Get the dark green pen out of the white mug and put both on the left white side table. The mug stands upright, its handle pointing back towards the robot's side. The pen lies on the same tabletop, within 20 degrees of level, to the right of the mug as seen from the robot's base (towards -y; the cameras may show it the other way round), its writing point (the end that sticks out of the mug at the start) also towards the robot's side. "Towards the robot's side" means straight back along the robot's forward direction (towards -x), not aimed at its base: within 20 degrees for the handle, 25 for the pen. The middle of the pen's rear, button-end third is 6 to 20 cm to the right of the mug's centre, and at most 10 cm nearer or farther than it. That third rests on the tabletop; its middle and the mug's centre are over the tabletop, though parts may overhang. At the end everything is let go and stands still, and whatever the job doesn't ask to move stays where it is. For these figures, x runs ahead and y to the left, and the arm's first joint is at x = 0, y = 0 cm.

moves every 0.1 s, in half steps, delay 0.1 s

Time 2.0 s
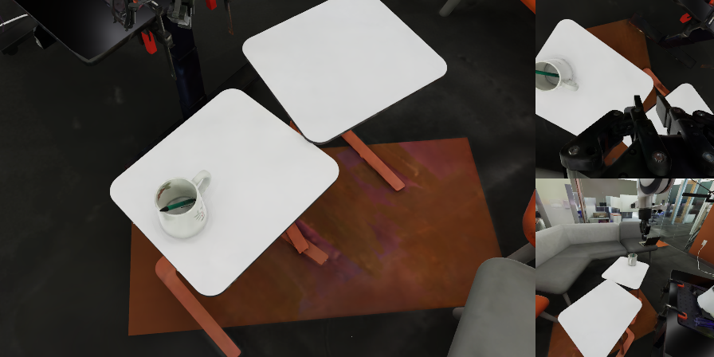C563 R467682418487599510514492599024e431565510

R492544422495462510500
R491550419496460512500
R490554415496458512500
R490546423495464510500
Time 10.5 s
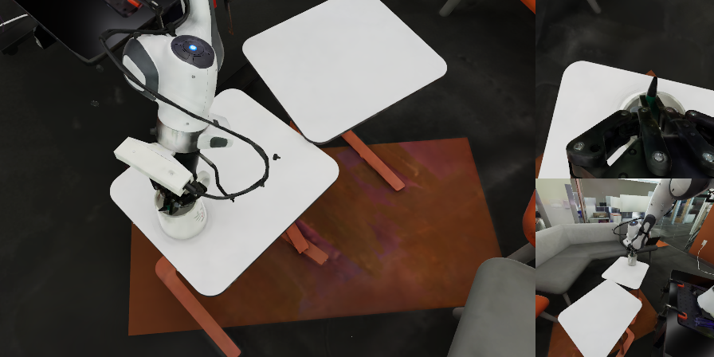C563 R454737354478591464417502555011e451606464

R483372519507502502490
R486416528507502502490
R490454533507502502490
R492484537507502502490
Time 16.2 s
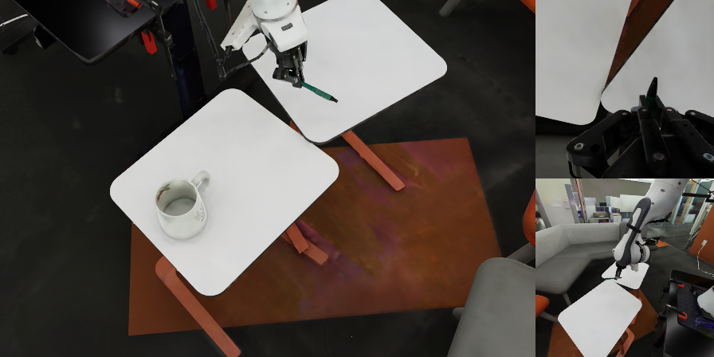C563 R522746434525596487546500589011e462594480

R521566535492538490490
R514566527493536492490
R513562519493532492490
R510554509494528494490
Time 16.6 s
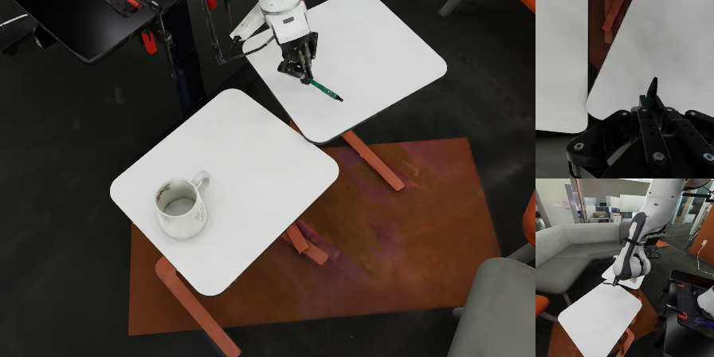C563 R527753441528594480558500581011e466602476

R505550502496522495490
R501546497497520497490
R499540496497516499490e525544493
R496538495496514499490e525538498
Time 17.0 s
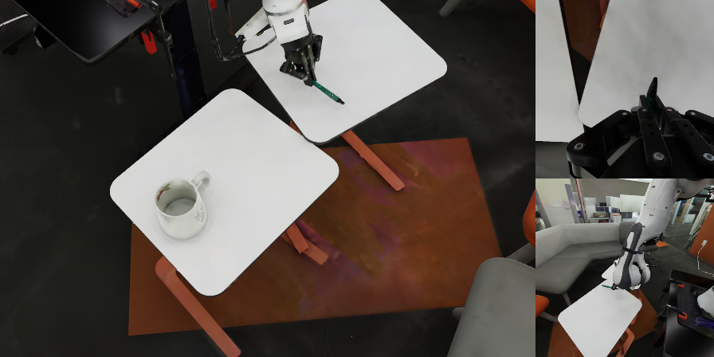C563 R528758442529593478564499577011e468608474

R497534497496512499490
R497530497494510500490
R494532494494508502490
R493532492494506502490
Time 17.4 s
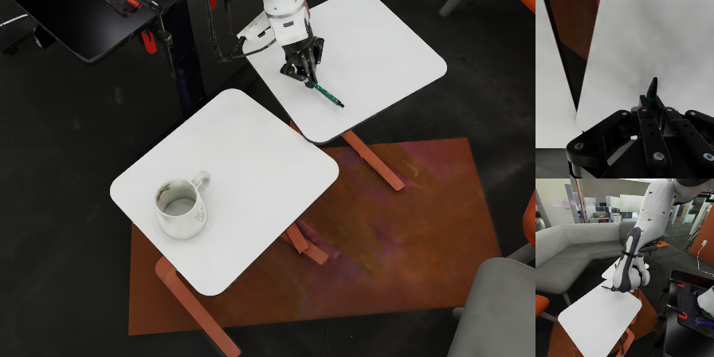C563 R529761443529593477566498575011e470611473

R490528491494506502490
R490524491494506502490
R489520491494506502490e520514510
R490518491496504501490
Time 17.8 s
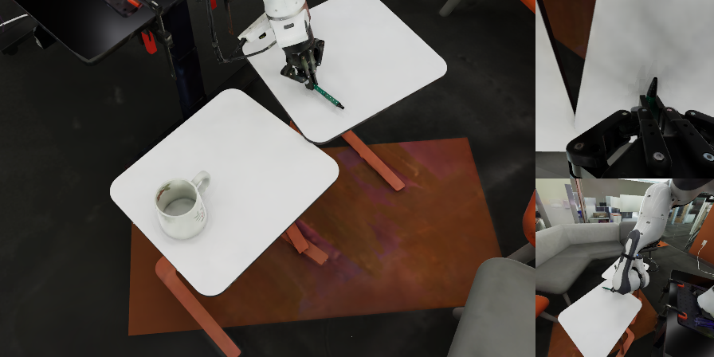C563 R530762443529593477567498575011e470612473

R489516491494504502490
R487514494497504503490
R490514495497504503490
R495510498
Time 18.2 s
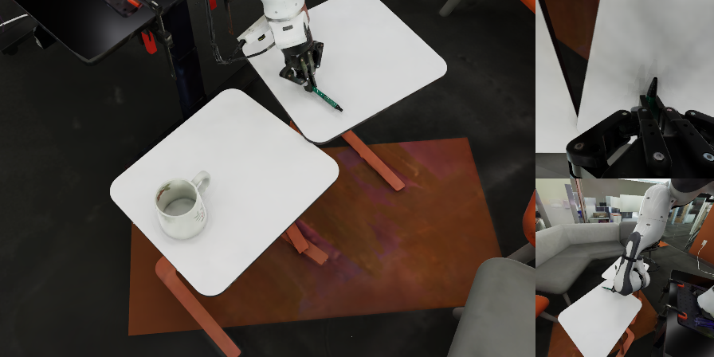C563 R528764443528593475568499574011e472613473

R499504496
hold
hold
hold
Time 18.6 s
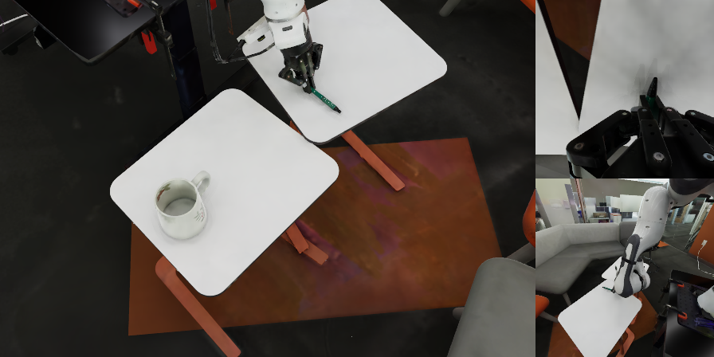C563 R528765442528593474568500573011e473614474

hold
hold
hold
R499500503500500500528
R499498503500500500528
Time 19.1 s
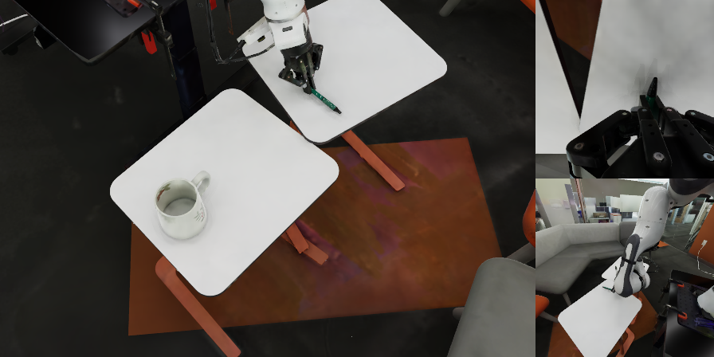C563 R528764442528592474568500573011e473614474

R499498503500500500527
R499498503500500500518
R498490501500500500509
R498482501
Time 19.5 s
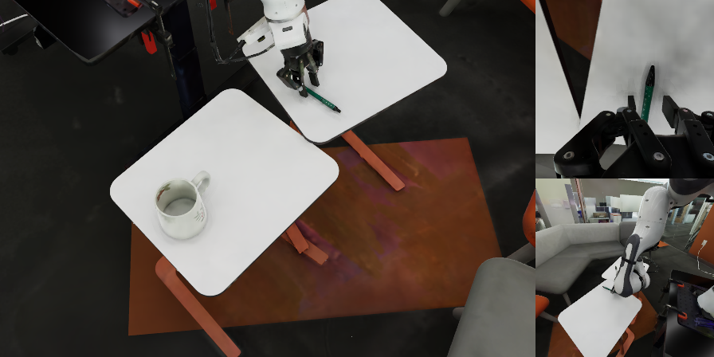C563 R528764442528592474568500573039e473614474

R493460492503506501500
R487436486503512501500
R472412467508524504500e494404561
R457396460511534507500e495384584
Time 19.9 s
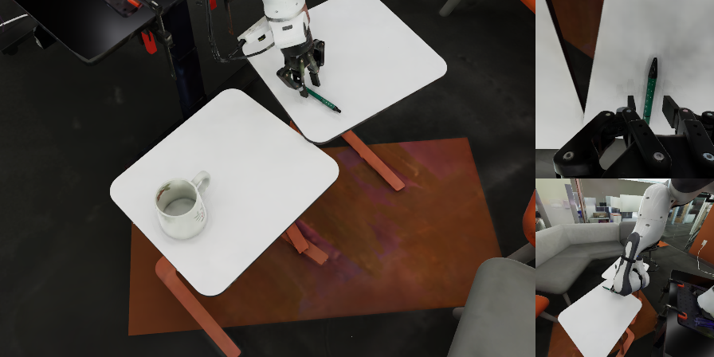C563 R528760439527592472571500570039e473610477

R445398451513540508500
R443404452513542508500
R452424464514536504500
R449442463514536504500
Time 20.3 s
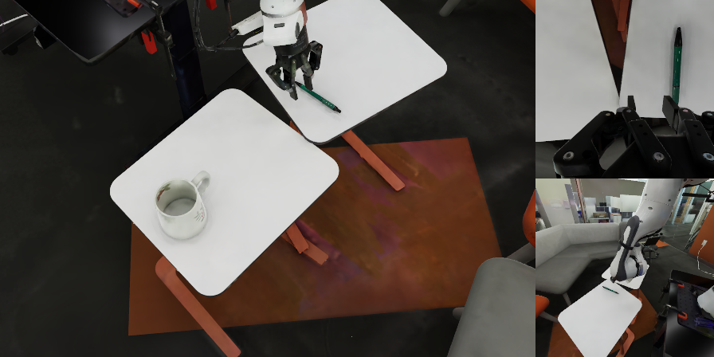C563 R520748428518594471584501555039e473599485

R447456457513536502500
R446466455513536502500
R453466449513536500500
R456466445515538499500
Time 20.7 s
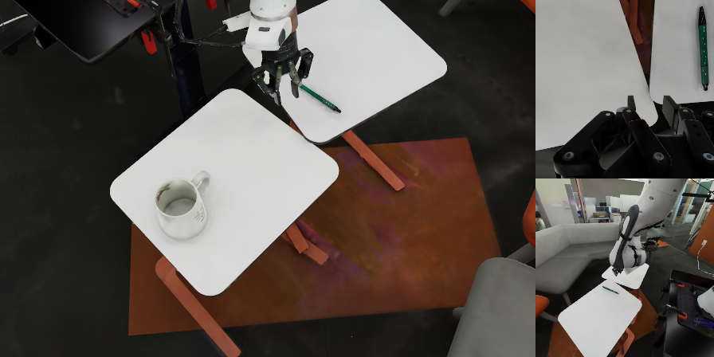C563 R511744419511596473592501540039e474594492

R463468447514536497500
R464468445514536497500
R463468443514536497500
R464472445514534497500
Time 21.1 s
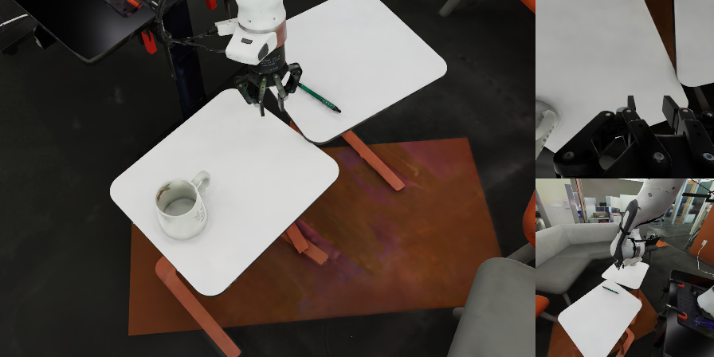C563 R503739409506597476598499522039e475594494

R463474441514536497500
R461476437514536497500
R464480438512534498500
R463482437512534498500
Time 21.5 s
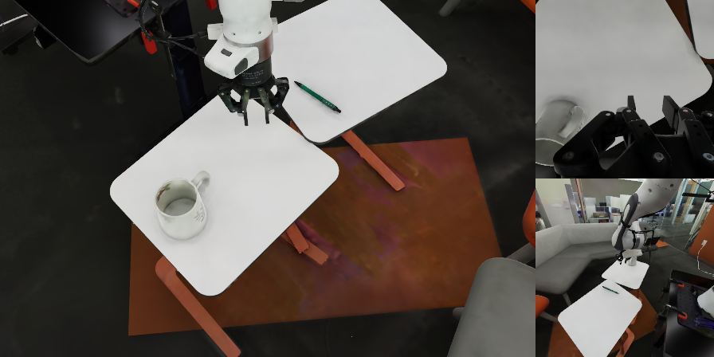C563 R495734399504598480600497504039e474593493

R463486435512536498500
R465488436514534497500
R462490428514534497500
R459492425513536495500
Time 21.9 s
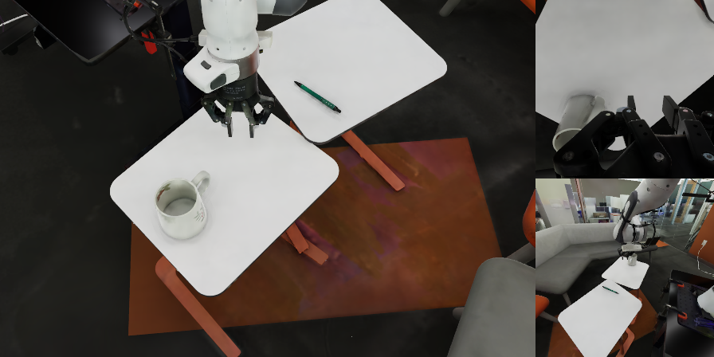C563 R488731390501599484599496486039e474595490

R462494428513534495500
R462500426513534495500
R461504425513534495500
R466508427511532496500
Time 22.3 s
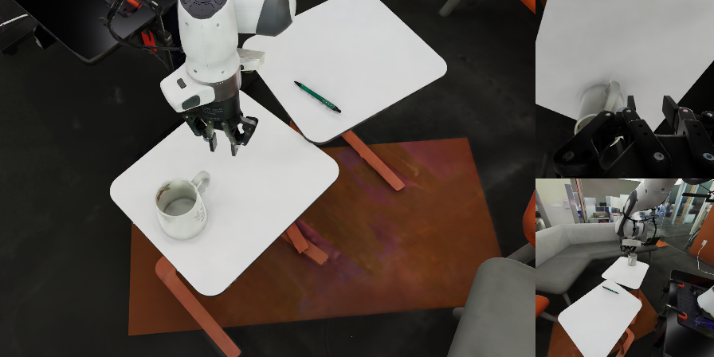C563 R479729379501599488595495468039e472599484

R464514426511534496500
R466518425513534494500
R469518428513532494500e477556438
R483516445509522495500
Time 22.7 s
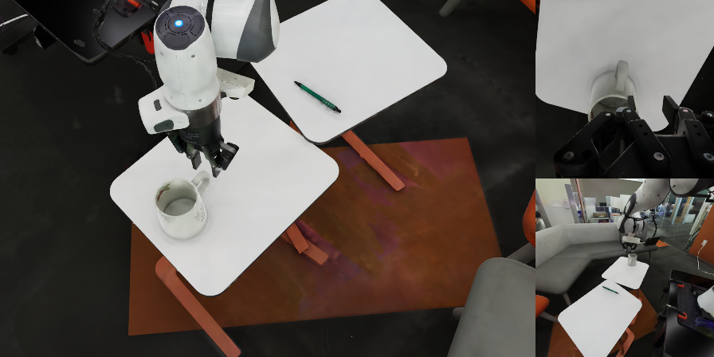C563 R471730369501600492588495452039e469605477

R490514453508520493500
R500514462508516493500
R503512467508516493500
R504510469508514493500
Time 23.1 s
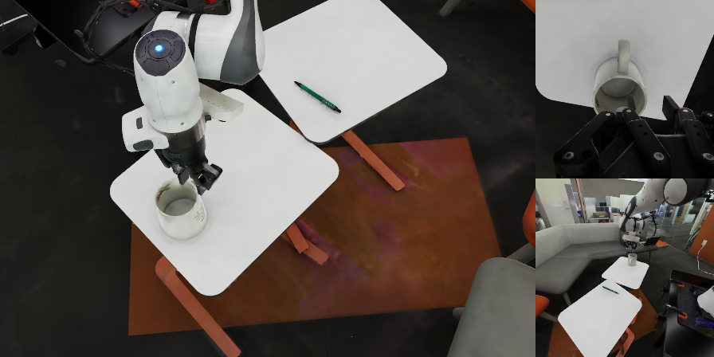C563 R466732362501600493583495444039e467610471

R508510474506512494500
R510508480506508494500
R511508483506508494500
R512506485506508492500
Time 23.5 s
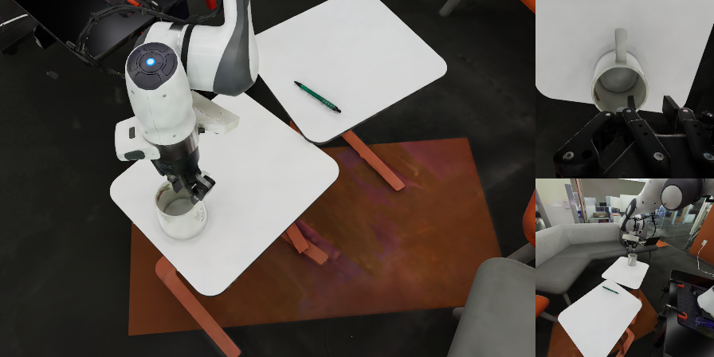C563 R464733359501600494580496440039e465612469

R511506483506508492500
R512504485506508492500
R515504488506504492500
R521504493506502492500
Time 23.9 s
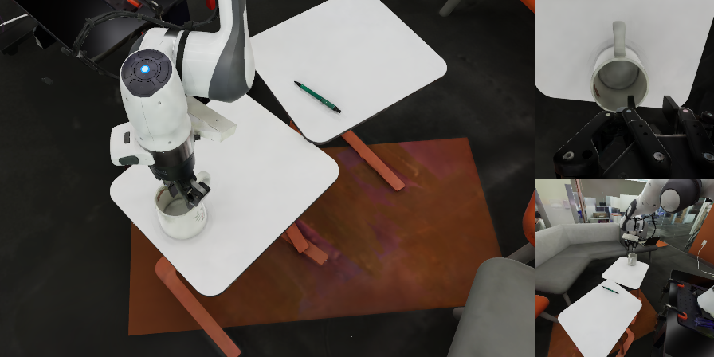C563 R463733357501600494577496437039e465614467

R523504498506502492500
R525504500506502492500
R526502502506500492500
R524502502506500492500
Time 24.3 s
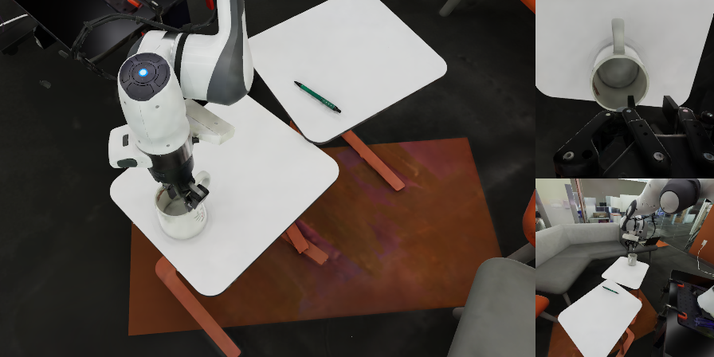C563 R463733356501600495577496436039e464615467

R521500499504500492500
R512500498
R506502498
hold
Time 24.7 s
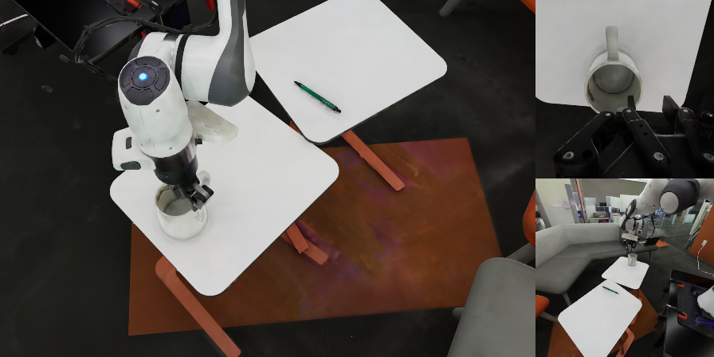C563 R465733356504600497577495436039e464615466

hold
hold
hold
hold
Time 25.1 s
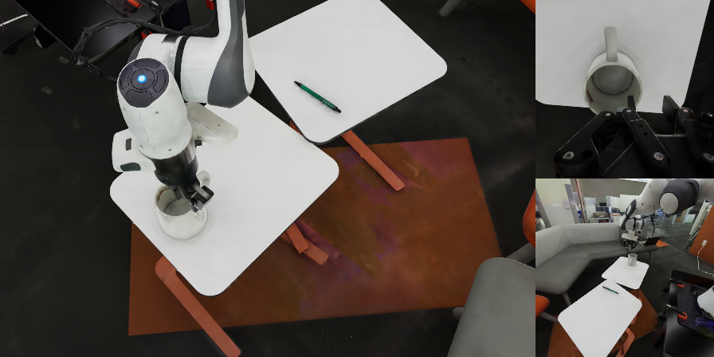C563 R465734356505600497577494436039e463616466

hold
R501512502
R503526501
R503548501500496500500
R502560499
R498556494
R496552489
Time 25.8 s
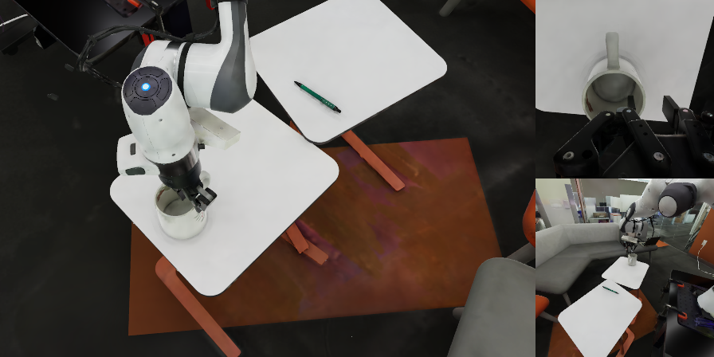C563 R466740358505600499577495437039e464619465

R497544486494498502500
R497536486494498502500
R497530486494498502500
R497524486494498500500
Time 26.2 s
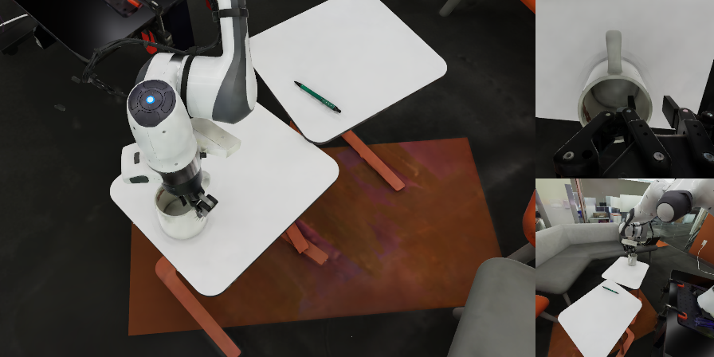C563 R466746358505600499577496437039e464623463

R497522486
R497520486
R498520488
R498520488
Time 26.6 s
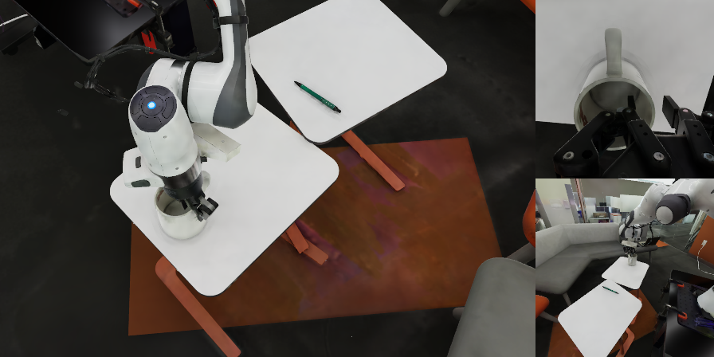C563 R466749358505600499578495437039e463625463

R498514488
R498508488
R498504488
R499502490
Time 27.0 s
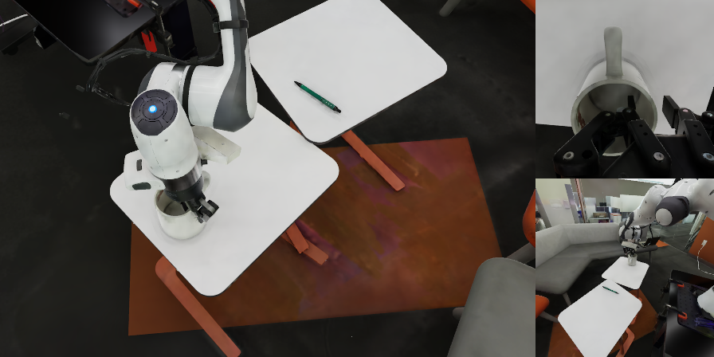C563 R466751357505600498578495437039e463627462

R499502492
R499502496
hold
hold
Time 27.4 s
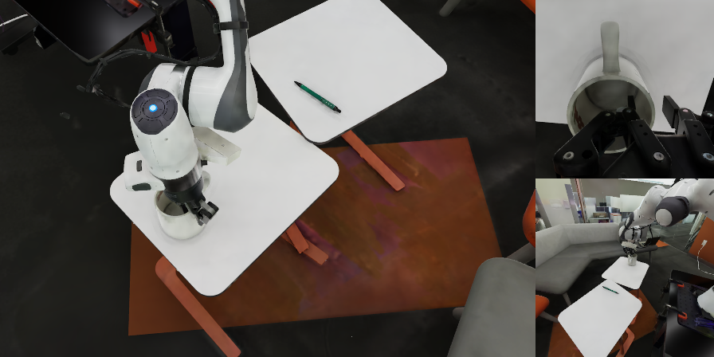C563 R466751356505600497578494438039e463627462

hold
hold
R501500502500500500462
R501500502500500500462
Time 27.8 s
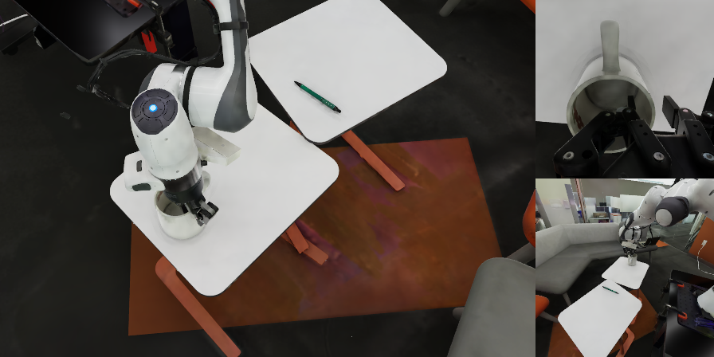C563 R466751356505600496578494438036e463627462

R501498502501500502465
R500498500501500502475
R498498501501500502484
R498498501501500502493
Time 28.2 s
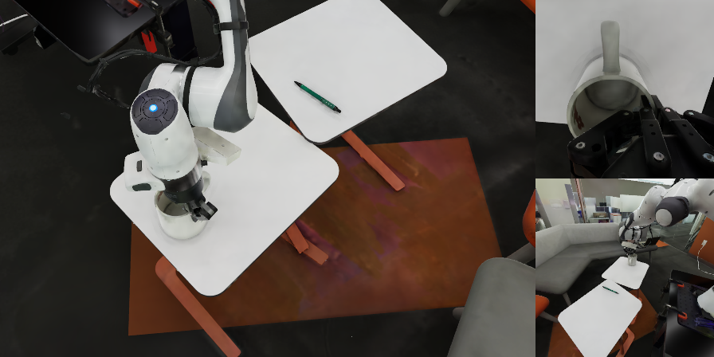C563 R466751356505600496578494438006e463627462

R499498503501500502495
R499498503501500502495
R499488503501500502495
R499476503
R499454503
R499432503
R499422503
R501420508
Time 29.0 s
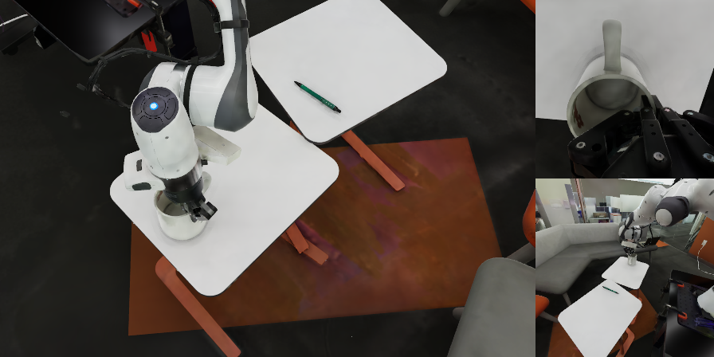C563 R466749355504600495578494438006e464626462

R499434515
R495452521506502500495
R493466522506502500495
R493472522506502500495
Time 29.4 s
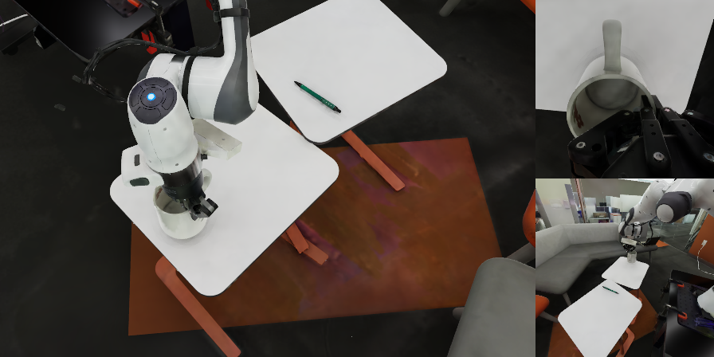C563 R467743354505600495578493438006e464623463

R492474520
R494472519
R497472516
R499478511
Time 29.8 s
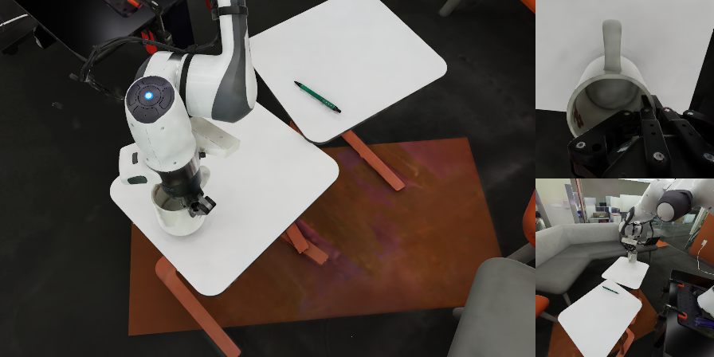C563 R466742355505600496578494438006e463621464

R501486508
R501498504
R500504500
R499508498
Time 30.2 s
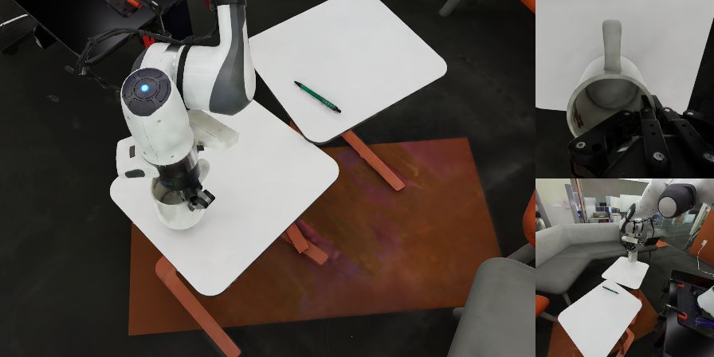C563 R466739357505600497578494438006e463619465

R499506496
R498506494
R499504492
R499504492
R499504492
R499504492
R499504492
R507502502499496503495
R515500512498494501495
R535494532498484501495
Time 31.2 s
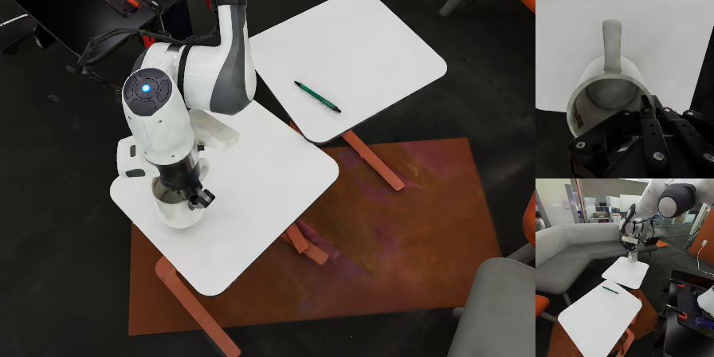C563 R466739357505600498578495438006e464618465

R551488554498478501495
R545486556498478501495
R550480570497474499495
R550474578499472498495
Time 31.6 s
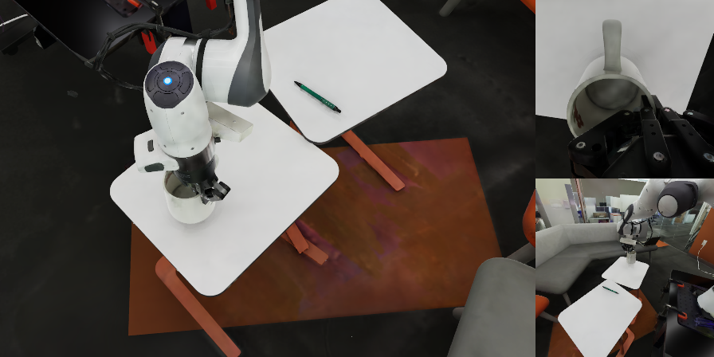C563 R473740362504600497583496444006e467617468

R552472588499468498495
R538474574501476496495
R541478577501474496495
R545482582501472496495
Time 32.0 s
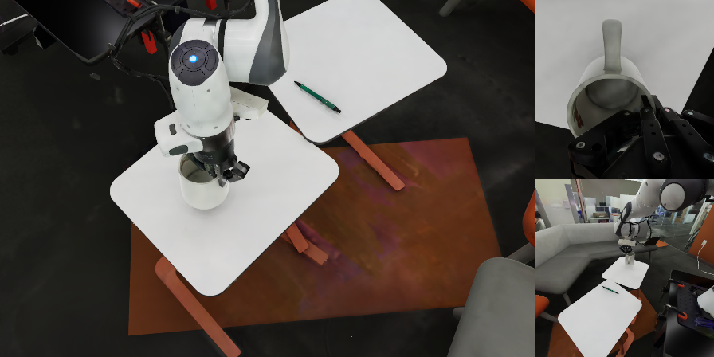C563 R481738371503600498589496455006e471612474

R554484587501468496495
R544484573501474496495
R548484577501474496495
R548484579500472494495
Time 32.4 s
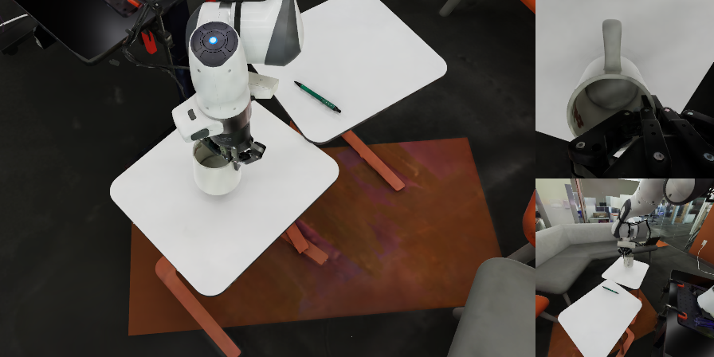C563 R488738380503600499594497465006e474607479

R555486587500468494495
R542486572498474494495
R545484575499474496495
R548484577499472496495
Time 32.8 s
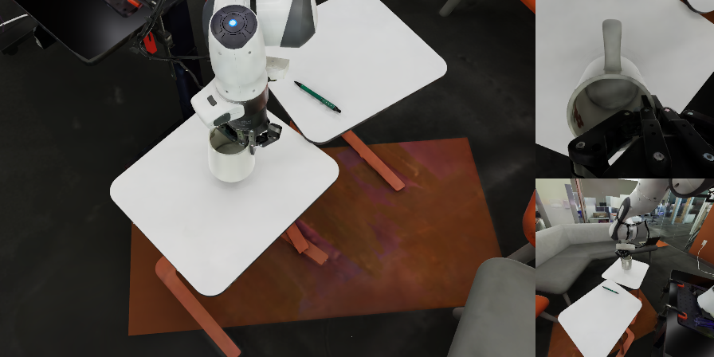C563 R495739389504600499597496476006e475604483

R555484585501468496495e486450534
R541484570501474496495e483454525
R544484572501474496495
R545482575501472496495
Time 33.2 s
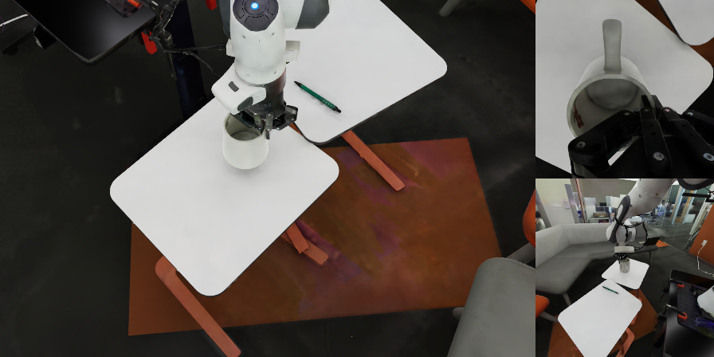C563 R503739397503600500599497488006e476601487

R552484584498468494495
R543484570498474494495
R544484573499474496495
R545484575499472496495
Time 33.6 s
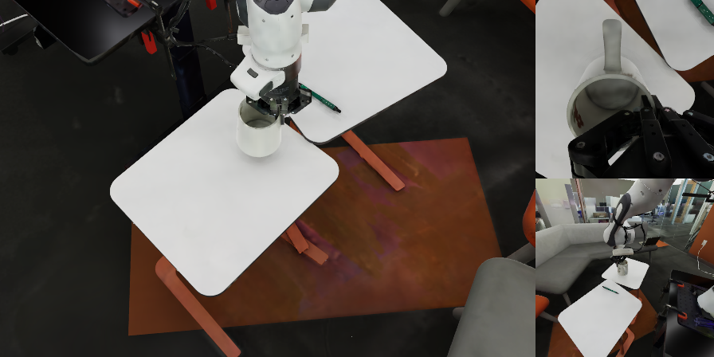C563 R511739406504600501600496499006e477598491

R552484582499468496495
R540484567501474496495
R541484570501474496495
R544484572501472496495
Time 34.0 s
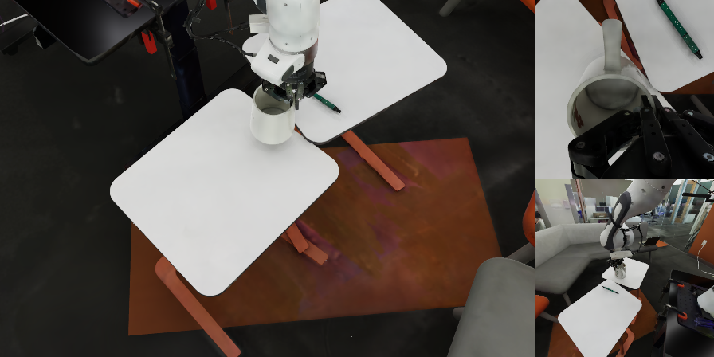C563 R518739415504600501599496510006e479597495

R551484580499468496495
R539484565499474496495
R543484570499474496495
R544484572499472496495
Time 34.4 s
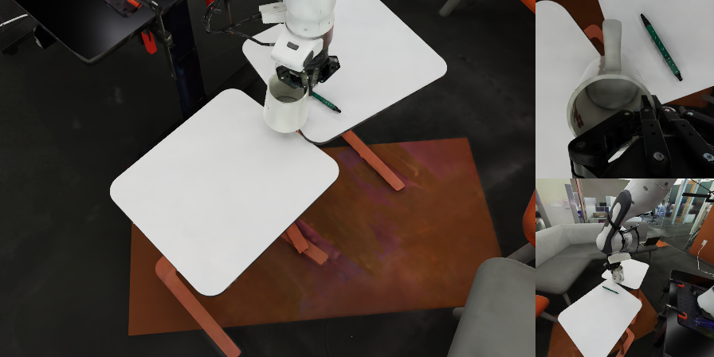C563 R526739424503600502598496522006e480596499

R551484580501468496495
R537484565501474496495
R541484568500472494495
R543484570498470494495
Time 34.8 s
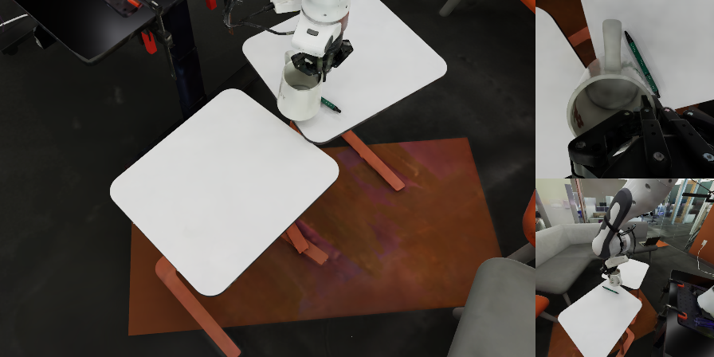C563 R533739433503600503594496533006e481595502

R550484578499468496495
R539484563499474496495
R543486568499474496495e491480518
R545488569501472496495
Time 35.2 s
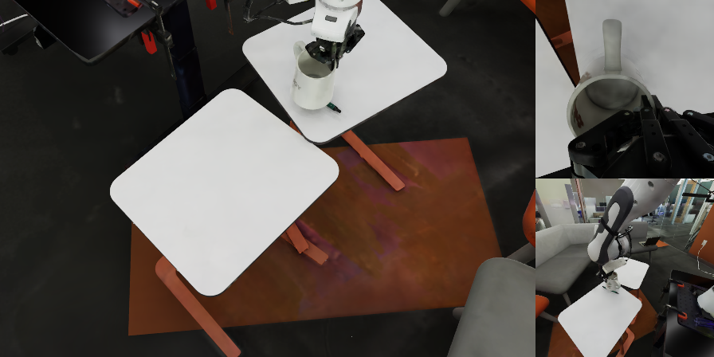C563 R540739442503600503590496544006e482595505

R550488576501468496495
R537488559501476496495
R544492559501474496495
R549498561501472496495
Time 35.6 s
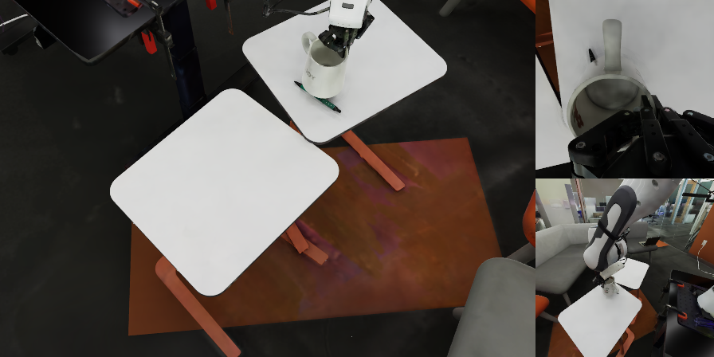C563 R546740451502600503584496554006e483595508

R558504569501468496495
R560516570501468496495
R555526561499470496495
R548532547499474496495
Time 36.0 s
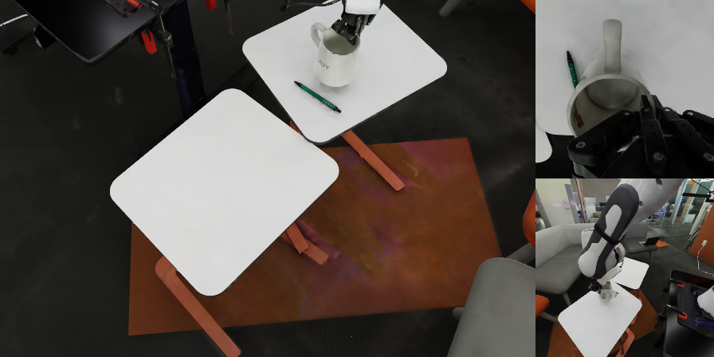C563 R554741461503600505577495564006e485596510

R540532535499478496495
R528524520499484496495
R524520513499486496495
R522518509499488496495
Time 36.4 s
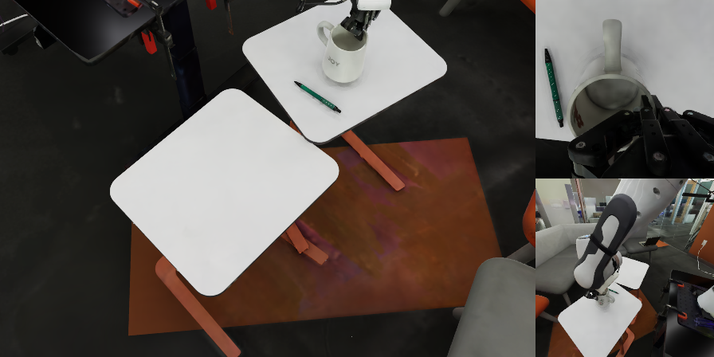C563 R557745465502600505572495569006e487598511

R520518510499488496495
R521518512499488496495
R521518512499490496495
R518514511499490496495
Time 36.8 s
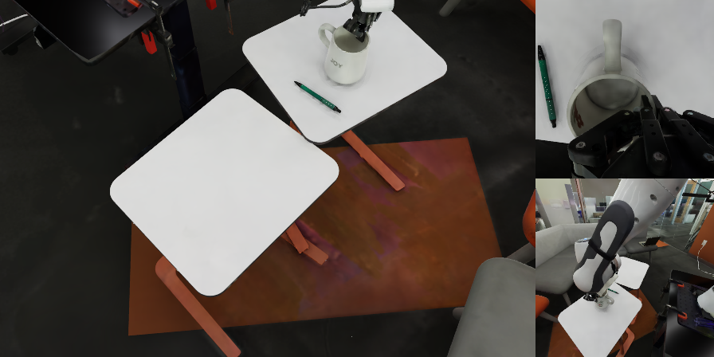C563 R559747467502600505571495571006e488600511

R516514509499492496495
R513516506499492496495
R512512504499494496495
R512508504499494496495
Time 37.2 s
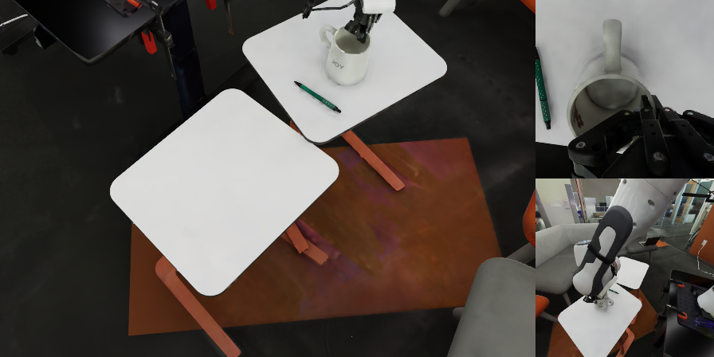C563 R559749467502600505570495571006e489602511

R512504504499494496495
R512502504499494496495
R510500505499494496495
R510502505501494496495
